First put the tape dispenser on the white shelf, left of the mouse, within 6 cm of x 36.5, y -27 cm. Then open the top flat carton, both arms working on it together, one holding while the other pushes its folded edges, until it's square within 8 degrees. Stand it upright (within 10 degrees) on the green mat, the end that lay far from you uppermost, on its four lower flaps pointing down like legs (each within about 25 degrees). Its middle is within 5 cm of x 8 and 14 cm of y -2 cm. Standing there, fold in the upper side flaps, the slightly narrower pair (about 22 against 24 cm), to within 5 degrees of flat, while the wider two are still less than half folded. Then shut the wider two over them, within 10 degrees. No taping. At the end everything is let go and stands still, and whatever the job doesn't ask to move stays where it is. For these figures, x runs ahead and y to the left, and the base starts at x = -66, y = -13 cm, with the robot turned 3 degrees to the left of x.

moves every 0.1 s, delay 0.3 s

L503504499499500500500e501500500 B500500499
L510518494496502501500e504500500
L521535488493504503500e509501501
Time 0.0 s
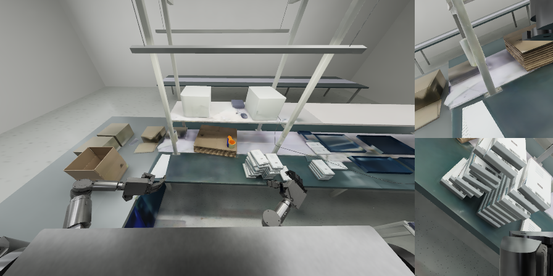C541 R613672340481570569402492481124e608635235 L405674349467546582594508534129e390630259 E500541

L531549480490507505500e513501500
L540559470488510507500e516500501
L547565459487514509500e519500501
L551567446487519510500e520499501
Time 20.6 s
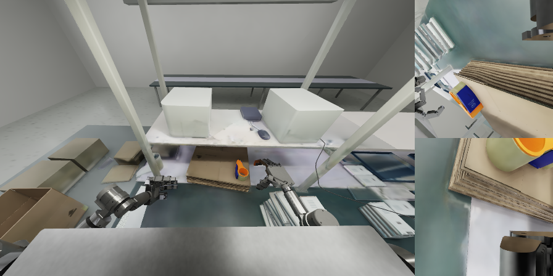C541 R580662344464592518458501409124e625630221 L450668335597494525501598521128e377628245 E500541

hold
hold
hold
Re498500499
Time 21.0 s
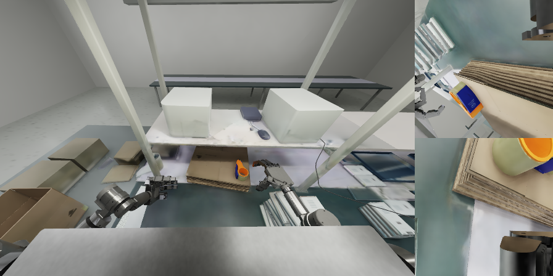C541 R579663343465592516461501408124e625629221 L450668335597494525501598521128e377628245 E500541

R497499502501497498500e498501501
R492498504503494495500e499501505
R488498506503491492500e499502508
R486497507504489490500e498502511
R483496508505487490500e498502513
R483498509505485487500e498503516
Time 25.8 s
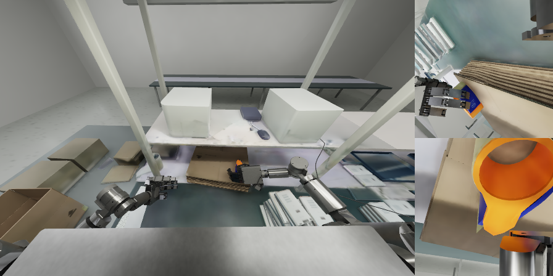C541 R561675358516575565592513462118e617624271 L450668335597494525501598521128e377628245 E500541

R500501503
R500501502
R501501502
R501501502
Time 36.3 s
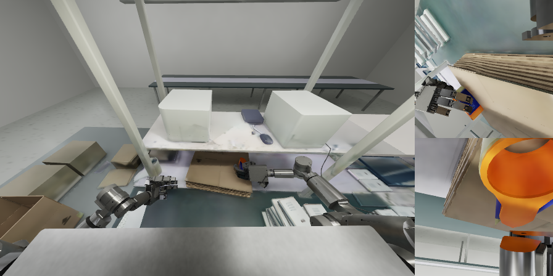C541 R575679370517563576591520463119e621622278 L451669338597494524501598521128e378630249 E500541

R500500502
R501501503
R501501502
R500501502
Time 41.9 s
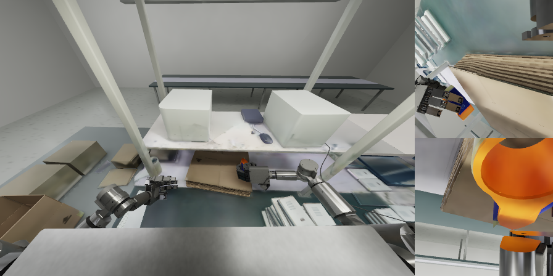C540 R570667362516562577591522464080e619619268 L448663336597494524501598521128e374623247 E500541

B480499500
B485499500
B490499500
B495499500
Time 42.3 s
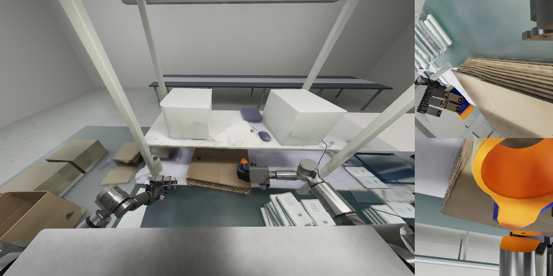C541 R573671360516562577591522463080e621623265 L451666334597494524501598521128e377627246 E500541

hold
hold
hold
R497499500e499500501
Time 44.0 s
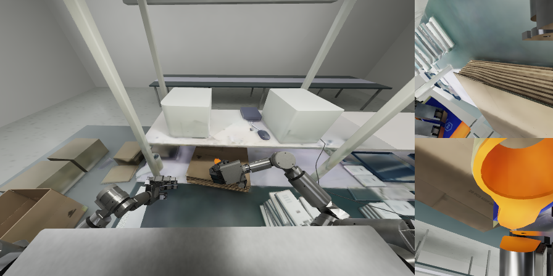C541 R523648347503567574599510487080e608623279 L450668335597494525501598521128e377628245 E500541

R468463473502497503490e486495508
R476468476501497503490e488496506
R483477481501498502490e491496504
R490487489e495498502
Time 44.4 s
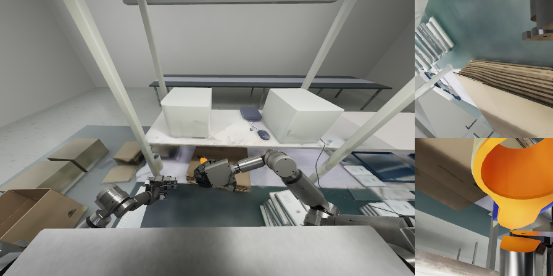C541 R505630334497566575599512494079e601620283 L450668335597494525501598521128e377628245 E500541

R497495497e498499501
hold
hold
hold
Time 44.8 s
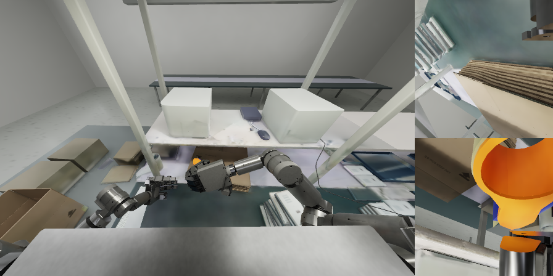C541 R498622326494566575599514496080e597619285 L450668335597494525501598521128e377628245 E500541

hold
R505475509503502503490e505492509
R517420522509506509490e514474528
R526382521514507514490e520460538
R522403508513504511490e516465529
R510459501506501504490e507484512
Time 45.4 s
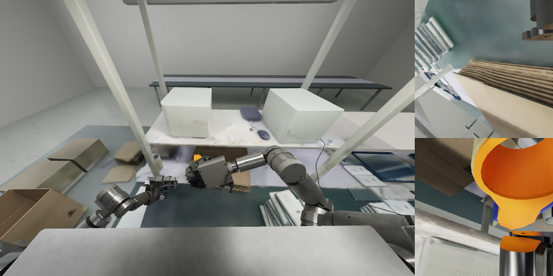C541 R500612330493563578598519494079e598616288 L450668335597494525501598521128e377628245 E500541

R502493500
hold
hold
hold
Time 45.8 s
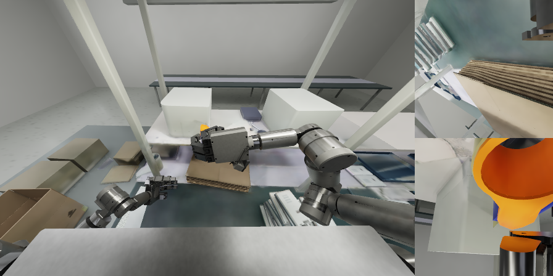C541 R507581334490551586594532492079e603605298 L450668335597494525501598521128e377628245 E500541

R506504516498505500490e501500499
R525515555494519498490e503500499
R551526590491532497490e504500499
R570533598490538496490e505500498
R573532581490535497490e504500499
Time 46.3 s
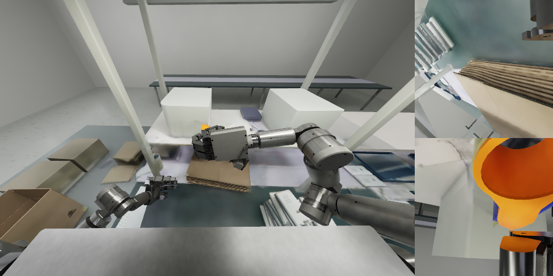C541 R510583340497553584594531484079e604605298 L450668335597494525501598521128e377628245 E500541

R551521548494522498490e502500499
R520508517498508499490e501500500
R503501503
hold
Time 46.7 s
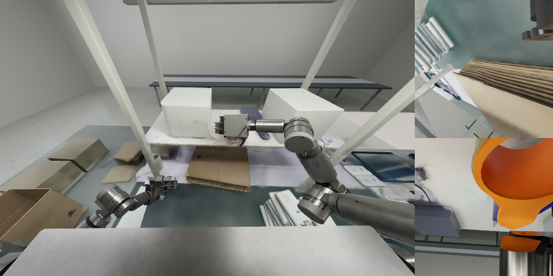C541 R537596377539563567575520437079e605606298 L450668335597494525501598521128e377628245 E500541

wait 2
R500501500
R500503501
R500504502
R500504502
R500503501
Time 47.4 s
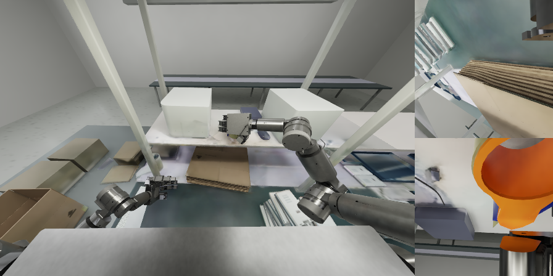C541 R540597380542564564572520433079e606606297 L450668335597494525501598521128e377628245 E500541

R500502501
R500502501
R500502501
R500502501
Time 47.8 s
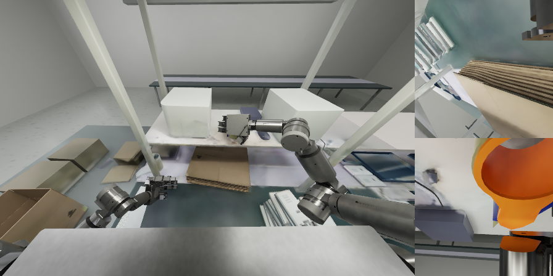C541 R539599380542564564572520433079e606606297 L450668335597494525501598521128e377628245 E500541

R500502501
R500502501
R500502501
R500502501
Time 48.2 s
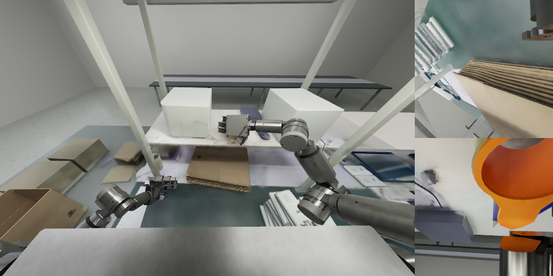C541 R539600381542564564572520434079e606606297 L450668335597494525501598521128e377628245 E500541

R500502501
R500503501
R500502501
R500502501
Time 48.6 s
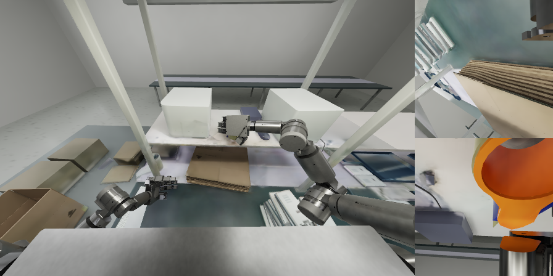C541 R539601381542564564572520434079e606607297 L450668335597494525501598521128e377628245 E500541

hold
R500500500500500500540
R500500500500500500540
R500500500500500500532
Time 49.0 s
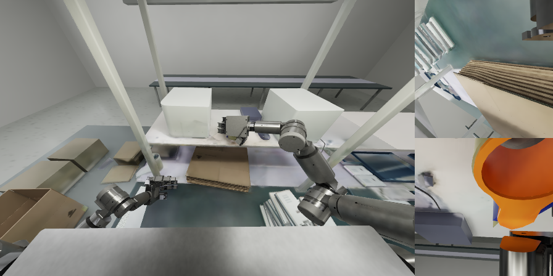C541 R539601381542564564572520434079e606607296 L450668335597494525501598521128e377628245 E500541

R500500500500500500509
hold
hold
hold
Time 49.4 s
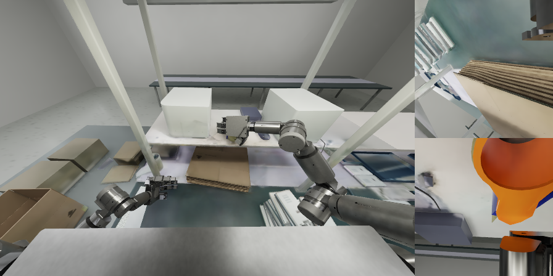C541 R539602381542564564572520434109e606607296 L450668335597494525501598521128e377628245 E500541

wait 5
R497496496500500500507
R495492493500500500507
R494491492
R494491491
R494491491
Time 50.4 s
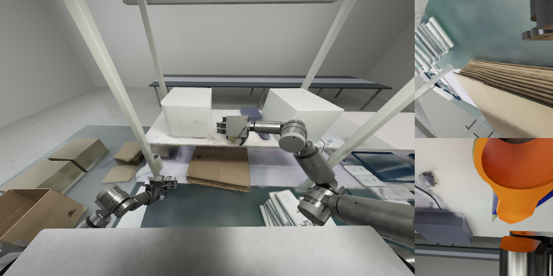C541 R539601380542564564572520433114e605607296 L450668335597494525501598521128e377628245 E500541

R496495495
R496494495500500500506
R495492493500500500506
R494491492
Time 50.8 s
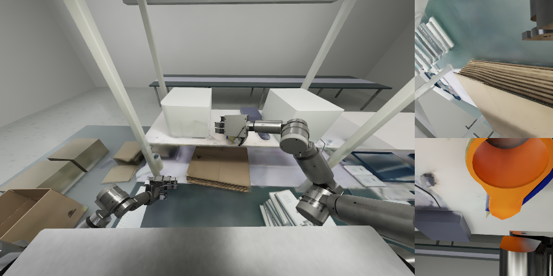C541 R536598377542564564572520434115e603607297 L450668335597494525501598521128e377628245 E500541

R494491492
R494490492
R497494495
R499498499
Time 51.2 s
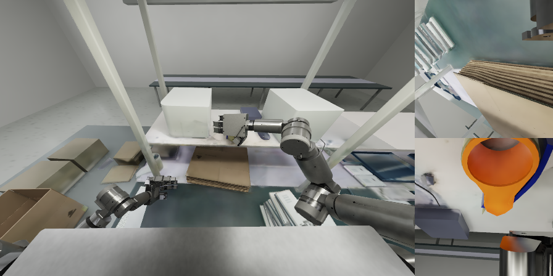C541 R534594374542564564572519434120e601606298 L450668335597494525501598521128e377628245 E500541

hold
hold
hold
R500502498499499500500e500501499
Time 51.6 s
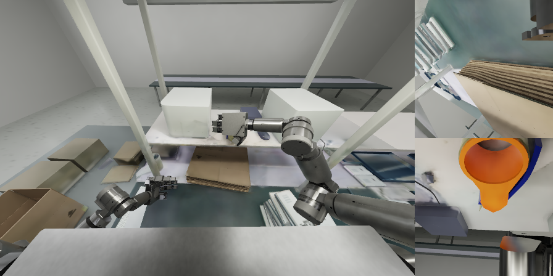C541 R533592372542564565572520434120e600605298 L450668335597494525501598521128e377628245 E500541

R500506492497496501500e497506495
R501512483495492502500e494511490
R499515475495488503500e492515486
R497514469495484504500e489517483
R497511464497482506500e487518480
R497508461500481508500e488519477
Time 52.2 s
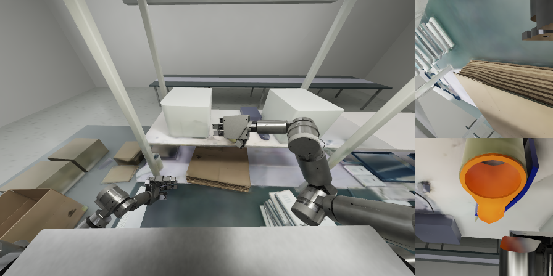C541 R533595367535567565578518440120e598609295 L450668335597494525501598521128e377628245 E500541

R498504461503482509500e487517477
R499499463505484509500e487515478
R499496468507487508500e489511481
R500496476506490506500e492508485
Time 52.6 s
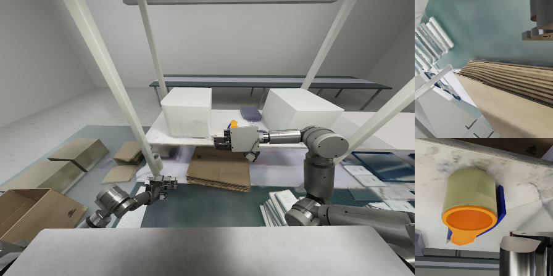C541 R532599352510570571589525462120e593616287 L450668335597494525501598521128e377628245 E500541

R501498485503494504500e495504492
R500499494e498502496
hold
hold
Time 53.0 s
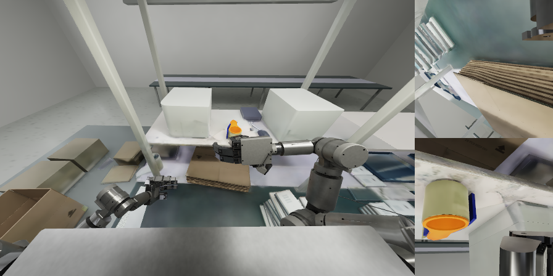C541 R533598340490563577591537481120e589621279 L450668335597494525501598521128e377628245 E500541

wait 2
R501504503502500497500e503500501
R505517511505500490500e514500503
R511533521509500482500e527500506
R520548529514498474500e537498508
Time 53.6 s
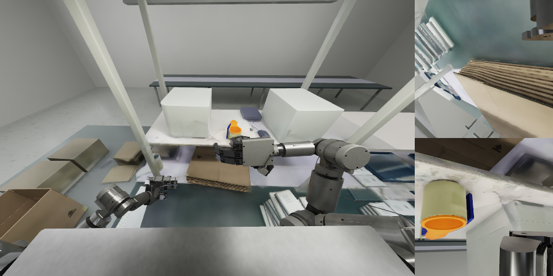C541 R533598339489562577591538483120e590621279 L450668335597494525501598521128e377628245 E500541

R532560534517496466500e545494509
R544568535518493460500e551490509
R557571533518490457500e553485508
R569568529517487456500e553482505
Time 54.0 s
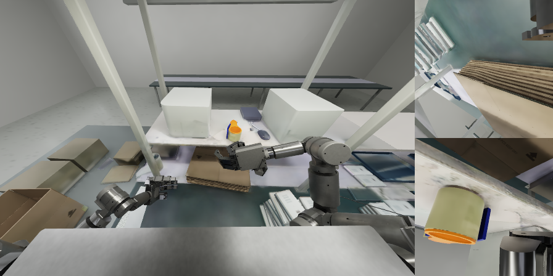C541 R539615349504548588599510490120e602620281 L450668335597494525501598521128e377628245 E500541

R576562524514485456500e549479504
R577552517510484459500e542478502
R571540511507485465500e534480500
R557527506504488474500e526484499
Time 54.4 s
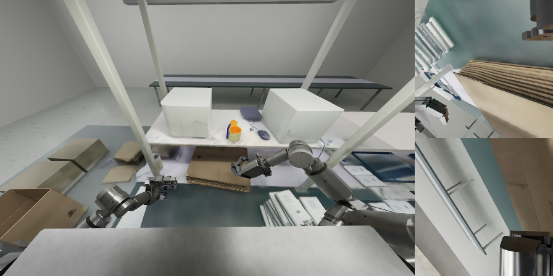C541 R564645363506516599586449503120e623614284 L450668335597494525501598521128e377628245 E500541

R534515503501493485500e515490500
R513505501500498494500e505496500
R502500500
hold
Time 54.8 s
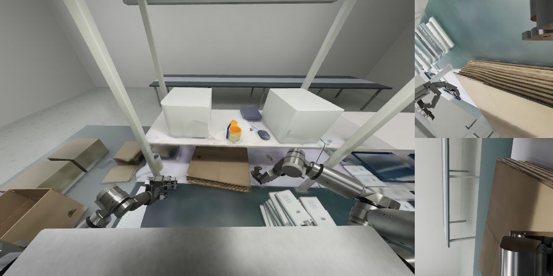C541 R591660367491507599553416511120e637607285 L450668335597494525501598521128e377628245 E500541

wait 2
R500501502501499500500e501501498
R501503506504496499500e503502496
R503505510507491497500e505502493
R505508513509487495500e507503490
